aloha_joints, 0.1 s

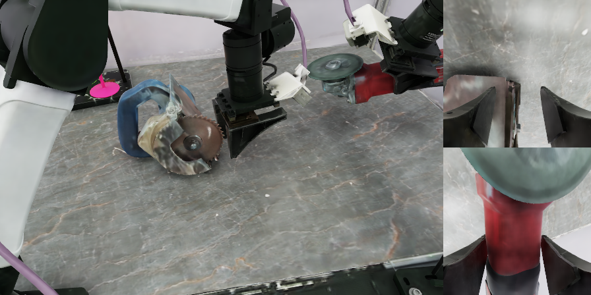R joints -5 87 68 -50 -15 -91, 349 -319 143, 35 24 -90, 93 -5 35, 62. L joints -49 130 111 -70 6 28, 277 -8 67, -6 -9 -99, -97 -22 8, 56. Camera -144 24 441, 73 -2 -68, -6 -100 -4
[-0.854, 2.271, 1.941, -1.223, 0.096, 0.495, 0.65, -0.083, 1.522, 1.187, -0.880, -0.258, -1.581, 0.71]

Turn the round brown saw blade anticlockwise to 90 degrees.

[-0.853, 2.294, 1.942, -1.233, 0.094, 0.486, 0.64, -0.083, 1.522, 1.187, -0.880, -0.258, -1.581, 0.24]
